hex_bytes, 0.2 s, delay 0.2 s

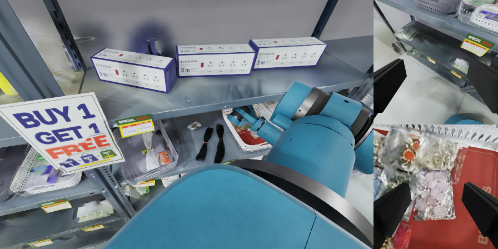R 392 728 660, 49 83 27, 47 2 -88, 60. L -563 655 37, -59 62 52, 66 0 75, 72. Base. Head -49 46. Camera 772, 0 72 69, 100 0 0

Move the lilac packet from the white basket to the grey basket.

7F78078168198027D62A5800800800800800800000800800800800800
